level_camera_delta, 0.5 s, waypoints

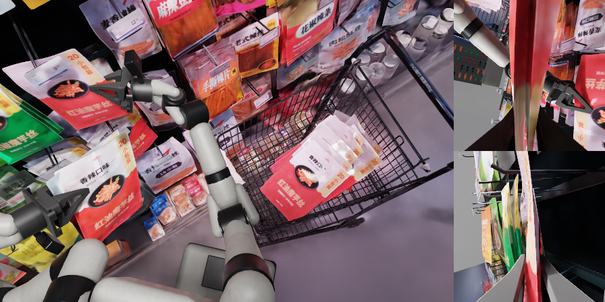R -389 656 423, -94 -34 -4, -11 18 98, 13. L -378 651 167, 58 52 63, -80 22 55, 16. Camera 1954, -10 93 35, 99 11 0

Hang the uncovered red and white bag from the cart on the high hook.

R490500511506501502493 L500498499500501499494
